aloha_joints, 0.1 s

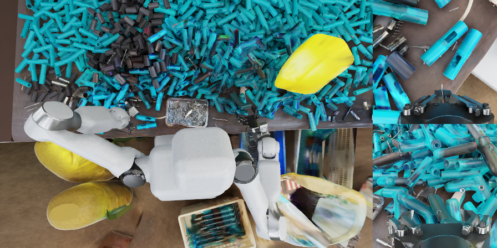R joints -125 68 69 135 29 -27 -26, 289 -328 136, 77 21 -61, 26 -97 -2, 88. L joints 103 47 -22 -132 -91 24 -6, 226 315 66, -1 0 -100, -80 -60 0, 2. Camera 59 11 1407, 12 -1 -99, -5 -100 1
[1.796, 0.813, -0.384, -2.306, -1.585, 0.415, -0.100, 0.02, -2.174, 1.181, 1.202, 2.354, 0.514, -0.465, -0.447, 1.00]

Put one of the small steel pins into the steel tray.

[1.822, 0.868, -0.527, -2.341, -1.679, 0.461, -0.143, 0.00, -2.174, 1.181, 1.202, 2.354, 0.514, -0.465, -0.447, 1.00]
